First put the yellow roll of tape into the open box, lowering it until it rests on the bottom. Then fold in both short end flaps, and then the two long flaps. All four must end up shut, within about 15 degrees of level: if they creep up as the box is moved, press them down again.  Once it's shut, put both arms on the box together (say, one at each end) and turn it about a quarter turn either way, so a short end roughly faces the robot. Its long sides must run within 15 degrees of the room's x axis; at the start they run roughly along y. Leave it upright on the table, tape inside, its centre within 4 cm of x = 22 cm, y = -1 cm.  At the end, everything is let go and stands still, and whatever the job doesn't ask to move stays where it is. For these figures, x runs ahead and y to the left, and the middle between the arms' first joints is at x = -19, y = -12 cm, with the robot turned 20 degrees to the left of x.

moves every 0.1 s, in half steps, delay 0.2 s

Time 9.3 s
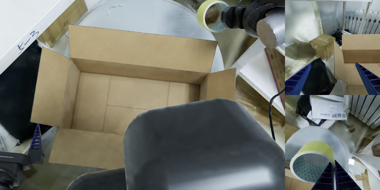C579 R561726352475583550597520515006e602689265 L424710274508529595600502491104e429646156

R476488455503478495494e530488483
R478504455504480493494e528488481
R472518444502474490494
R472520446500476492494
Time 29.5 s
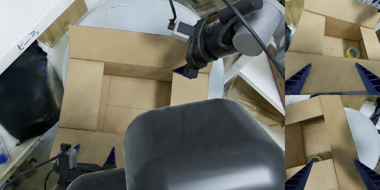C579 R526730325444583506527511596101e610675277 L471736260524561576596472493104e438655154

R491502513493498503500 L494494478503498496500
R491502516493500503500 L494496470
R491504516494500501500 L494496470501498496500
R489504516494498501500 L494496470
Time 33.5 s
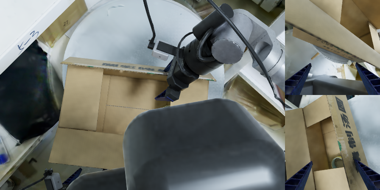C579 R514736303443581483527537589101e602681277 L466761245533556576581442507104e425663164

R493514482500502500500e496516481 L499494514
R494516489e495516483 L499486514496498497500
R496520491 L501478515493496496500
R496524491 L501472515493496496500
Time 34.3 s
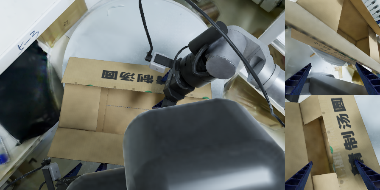C579 R512744298443581485528537589101e601686272 L466755250532561573579440515104e424659163

R497510495 L503476517488494498500
R497510495 L504474521490494498500
R497510495 L506474520491492496500
R497510495 L506474520489492496500
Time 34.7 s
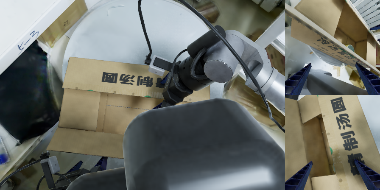C579 R512747297443581485528537589101e601687271 L467750253531566569577440522104e425657161

R499506496 L503480515493496496500
R499504496 L507484518493496496500
L512488521488494498500
L515482529489492496500
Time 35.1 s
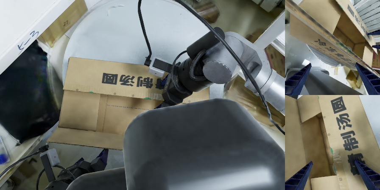C579 R512748296443581484528537589101e601687270 L468746256530570565574440531104e428659160

L515482529489492496500
L513482527490494498500
R498496510 L513488525492496498500
R500490520 L515496525493494496500
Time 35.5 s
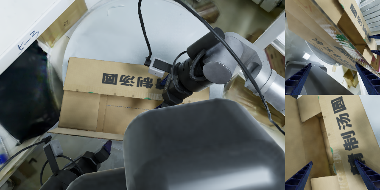C579 R512748296443581484528537589101e601687270 L471744260528576558571442541104e432666161

R502486529 L518498524491494496500
R502486531 L518498522491496496500
R502486531 L518496522493496496500
R502486531 L518498522491496496500
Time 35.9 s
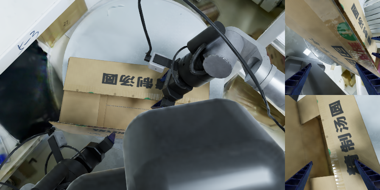C579 R512746300443581484528537589101e600686272 L474744263527580553568445549104e435675166

R502490521 L511496515494496499500
R500496520 L511498515496496499500
R501502525 L514506511490496498500
R502502531 L519506518493496496500
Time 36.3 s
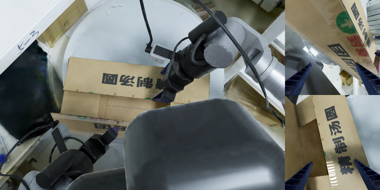C579 R512744304443581484528537589101e599685275 L476744267527583549565446554104e437683171

R502502531 L517508516493496496500
R500502531 L516510513490496498500
R500502531 L515508515490496498500
R502502529 L515508515493496496500
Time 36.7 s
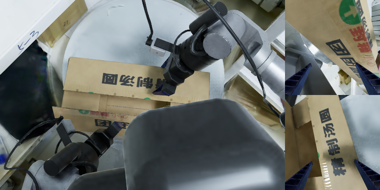C579 R513745310443581484528537589101e597684278 L479746269527585544562449560104e440689177

R500512518 L514510511493496496500
R500522508 L516514509491496496500
R499528504 L516514509491496496500
R501528504 L516514509490496498500
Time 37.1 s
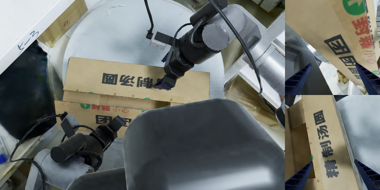C579 R513747314443581484528537589101e594684280 L482748271527588539559452566104e443694183

R502526502 L515514507490496498500
R502524502 L515512509493496496500
R500522500 L513510507493496496500e491508527
R500516500 L509508506e483504523
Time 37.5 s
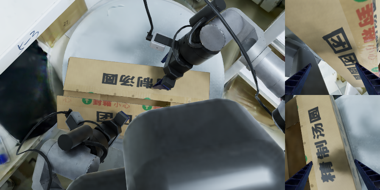C579 R513753315443581484528537589101e593685279 L485751272528590534555456571104e445698189

R500510500 L507510505498500500500
R500508500 L509512504496500499500
R500508498 L511510506
R500508498 L509510506496498499500
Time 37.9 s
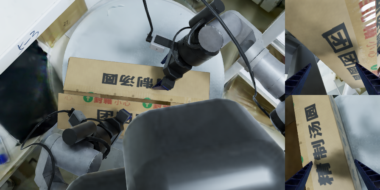C579 R513755315443581484528537589101e592686279 L487753273528591531553458574104e444699192

R500506498 L507510504e487502516
R500506498 L507508504e481500515
R500506498 L507508504498500500500
R500506498 L507508504
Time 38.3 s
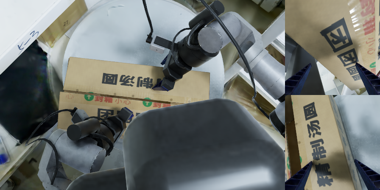C579 R513757315443581484528537589101e592686279 L488755274528591529552460575104e444700195

R500506500 L505508503498500500500
R500506500 L507508505498500498500
R500504498 L507506505498500498500e489502514
R500504498 L505506505498498500500e487502516
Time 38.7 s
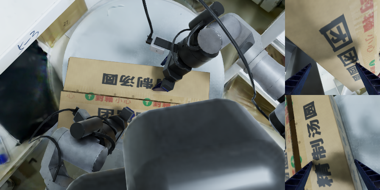C579 R513758315443581484528537589101e591686278 L489757274528592528552461576104e443700196

R500504498 L505508505
R498504500 L507508504498500500500
R498506500 L507508504
R500504500 L505504503
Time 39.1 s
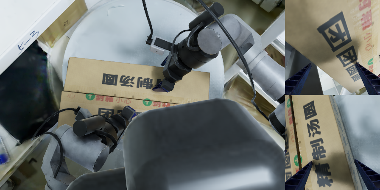C579 R513758314443581484528537589101e591687278 L490758275528592527551462577104e442700198

L504502503
L501500504e492500509
L502498502e490500508
L502500502
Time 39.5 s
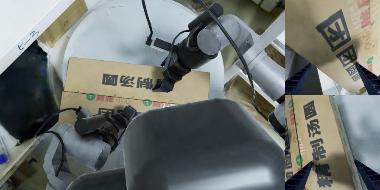C579 R513759314443581484528537589101e591687278 L491759275528592526550463578104e443701199

L504498503
hold
hold
hold
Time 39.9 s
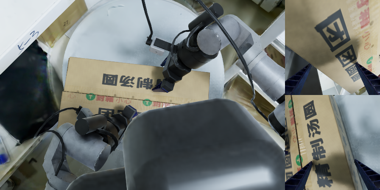C579 R513759314443581484528537589101e591687278 L491759275529592526550462578104e442701200

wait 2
R500500488 L502500513
R498500477 L504500523
R500500471 L502500529498500500500
R500500480 L502502523
R506500489498510500500 L495500526505504505500
